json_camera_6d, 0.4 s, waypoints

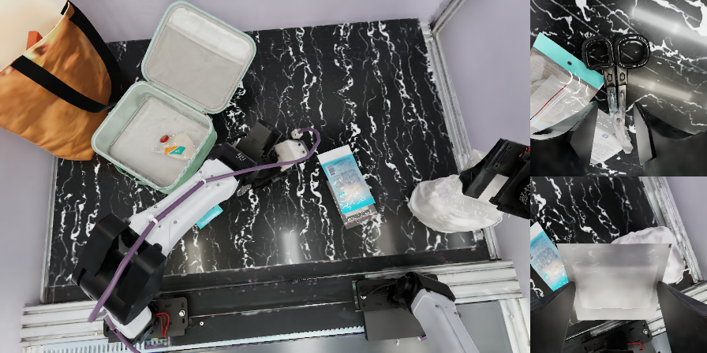R 401 9 506, 21 -45 87, 95 30 -7, 85. L -3 -7 758, 39 2 92, 42 88 -20, 38. Camera 768, 0 -23 -97
{"right": {"position": [0.401, 0.009, 0.506], "rotation": [0.231, -0.842, -0.488, 0.950, 0.303, -0.074], "gripper": 0.085}, "left": {"position": [-0.003, -0.007, 0.758], "rotation": [0.820, -0.466, -0.331, 0.422, 0.884, -0.200], "gripper": 0.038}}

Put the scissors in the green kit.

{"right": {"position": [0.401, 0.009, 0.505], "rotation": [0.231, -0.842, -0.488, 0.950, 0.304, -0.075], "gripper": 0.079}, "left": {"position": [-0.005, 0.005, 0.791], "rotation": [0.828, -0.471, -0.305, 0.420, 0.881, -0.218], "gripper": 0.039}}
